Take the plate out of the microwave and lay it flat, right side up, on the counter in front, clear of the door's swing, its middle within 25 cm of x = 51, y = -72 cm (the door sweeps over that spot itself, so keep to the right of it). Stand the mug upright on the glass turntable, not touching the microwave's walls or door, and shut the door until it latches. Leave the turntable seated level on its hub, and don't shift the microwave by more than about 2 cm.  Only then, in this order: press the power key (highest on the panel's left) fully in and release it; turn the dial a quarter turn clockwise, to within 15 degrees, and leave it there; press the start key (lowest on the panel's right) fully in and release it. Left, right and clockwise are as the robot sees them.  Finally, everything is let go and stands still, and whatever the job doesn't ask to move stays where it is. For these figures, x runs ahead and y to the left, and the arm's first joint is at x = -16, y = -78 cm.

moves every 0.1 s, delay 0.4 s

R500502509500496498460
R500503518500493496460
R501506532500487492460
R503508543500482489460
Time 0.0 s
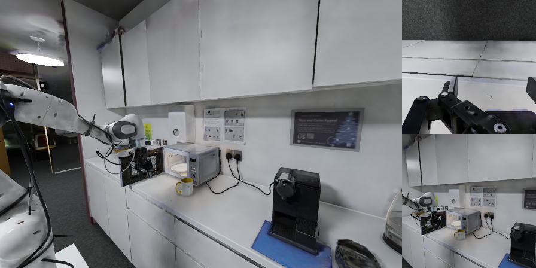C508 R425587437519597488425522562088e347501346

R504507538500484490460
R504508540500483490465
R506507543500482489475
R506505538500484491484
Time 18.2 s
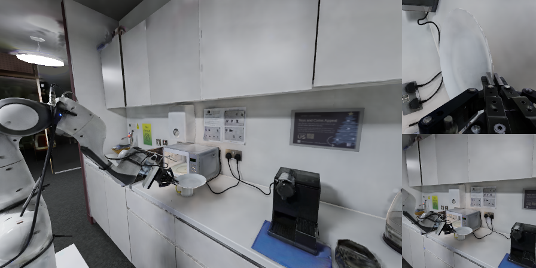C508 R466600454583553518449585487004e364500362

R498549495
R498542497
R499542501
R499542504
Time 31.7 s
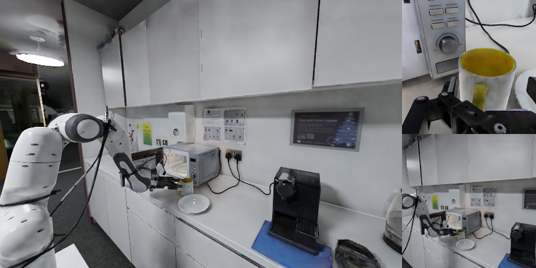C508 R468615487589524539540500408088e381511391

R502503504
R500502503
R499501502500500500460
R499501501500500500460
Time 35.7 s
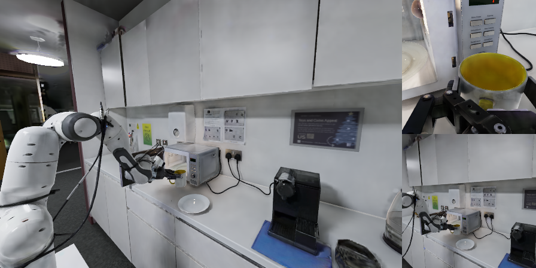C508 R461605500584525548550500413081e378509389

R468492533501489500490
R464492537500488500490
R470493532500490500490
R471493535501490499490
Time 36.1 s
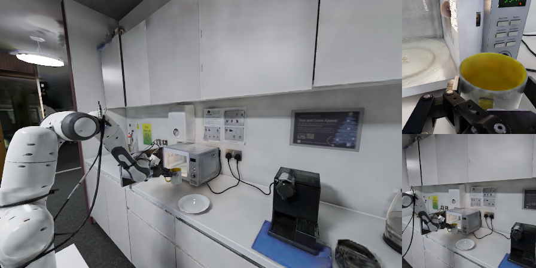C508 R451603507579525555557500418081e376509389

R471494538501489499490
R469494544501488499490
R476497538500490500490
R484501544500491500490
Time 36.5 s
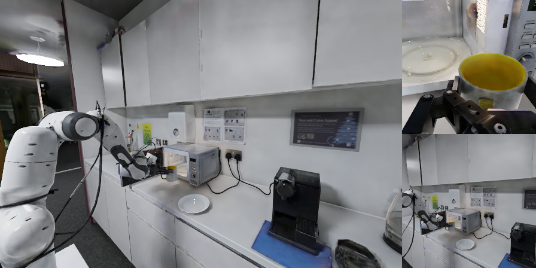C508 R441601515574525562564500423081e374509390

R492503551500491500490
R496505559500491500490
R498507551500493500490
R506509551500495500490
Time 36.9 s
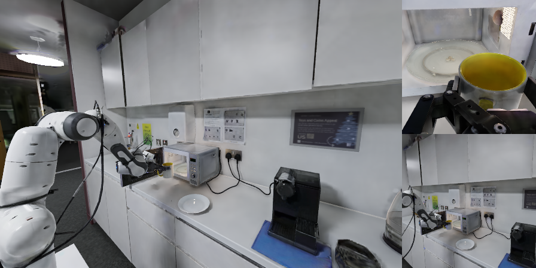C508 R434598523569525568570500429081e374509392

R513510552500495500490
R519510556501496501490
R518510548501496501490
R523512548500497501490
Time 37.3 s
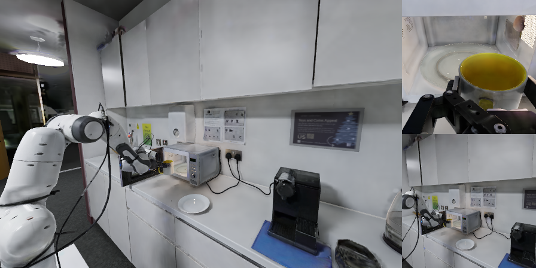C508 R433596532565525571574500433081e376512396

R526513548
R530512551
R525512543
R527514544
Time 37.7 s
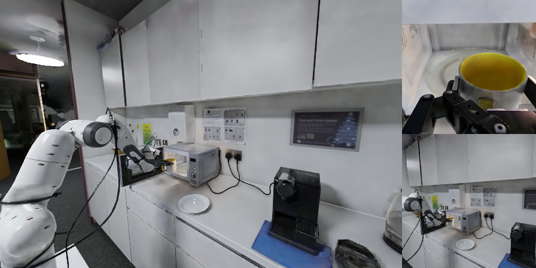C508 R437596543564524573575500434081e380518403

R528515546
R523514540
R525515541
R526516541
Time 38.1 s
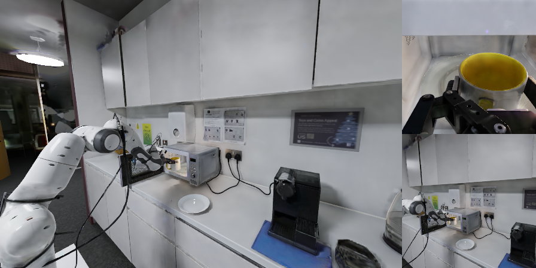C508 R444596553563524574576499435081e385525409

R525518539
R524520536
R518524529
R513526523
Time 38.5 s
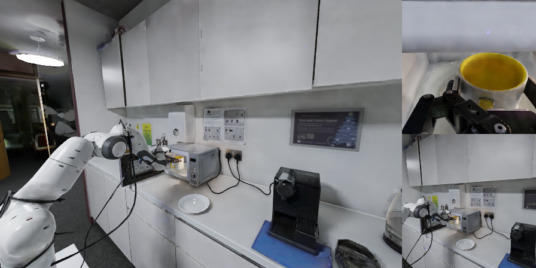C508 R451597563563525573576499435081e390535416

R508526518
R506526514
R503521512
R502516510
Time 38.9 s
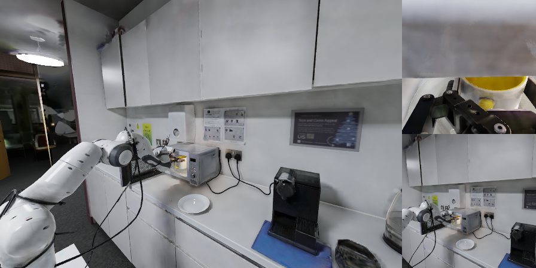C508 R456600569563525574576499435081e393544420

R500512509
R500511508
R499511508
R499512508
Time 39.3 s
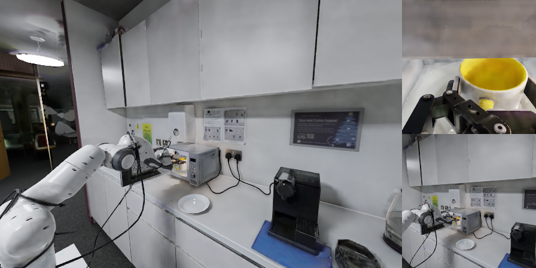C508 R458604570563525573576499435081e394548422

R500511507501499500514
R500507505501500500508
R500506503500500500508
R499506501
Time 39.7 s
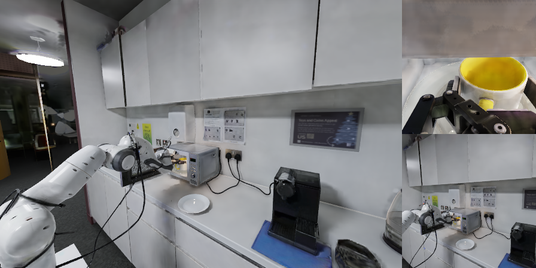C508 R458605571563525574576500435081e394550423

R500506499
R500504498
R500502498
R500502498
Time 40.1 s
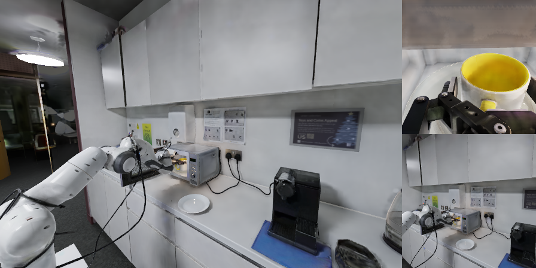C508 R458605573563524574576500435088e394552424

R500502498
R500502498
R500502498
R496499493
R492495488
R488493483
R484488478
R478484469
R472482460
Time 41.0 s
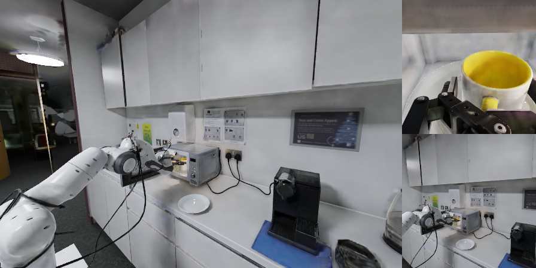C508 R457607573562525574577500436088e394552423

R472483458
R469484453
R468485450502502500500
R466486447502502500500
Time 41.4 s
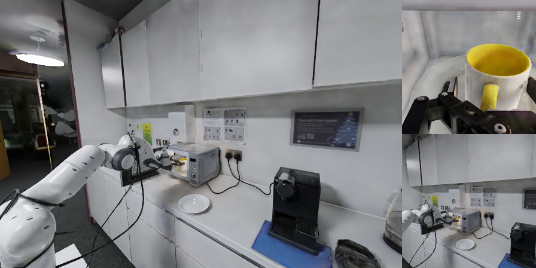C508 R453606570561526575578499437088e392547422

R474486456502502499500
R472486455502502499500
R470487454503502499500
R466488451503502499500
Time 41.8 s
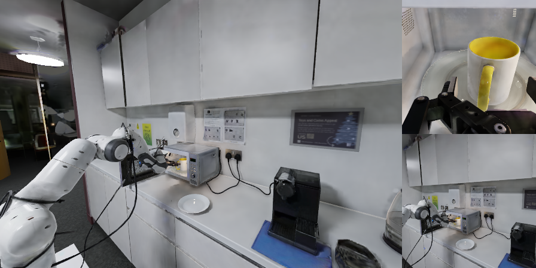C508 R445605561561527575578499437088e388535416

R472488459503502499500
R471487458503501499500
R469487457503501499500
R466487453503501499500
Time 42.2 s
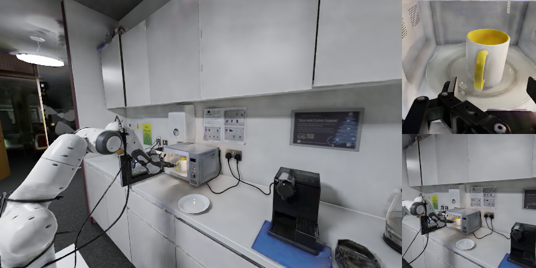C508 R438605552561527574577499437088e384526410

R472487462504501499500
R470486460504501499500
R468486458504501499500
R465487454504501499500
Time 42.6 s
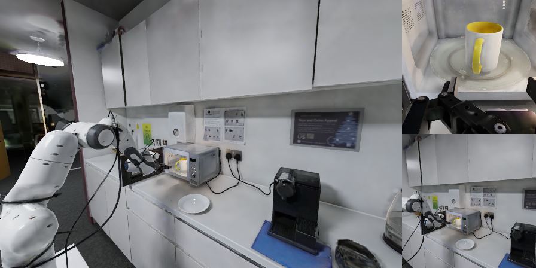C508 R430605541562528574577499436088e379518404

R471487462504501499500
R471487460504501499500
R470487458503501499500
R467488454503501499500
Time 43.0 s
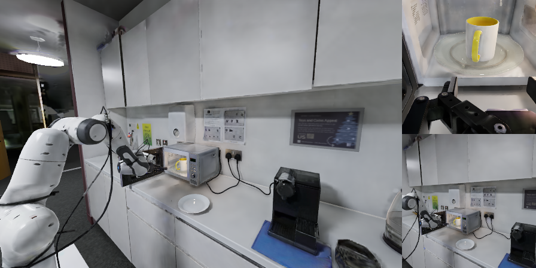C508 R423605533561528574577499436088e374513398

R473487461504502499500
R474486462504502499500
R477487464504502499500
R478488465504502499500
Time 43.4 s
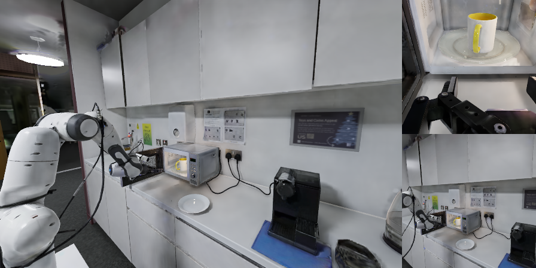C508 R415605524561528574578499437088e370509392

R480488468504502499500
R482488471504502498500
R485488476503502498500
R488489478503502499500
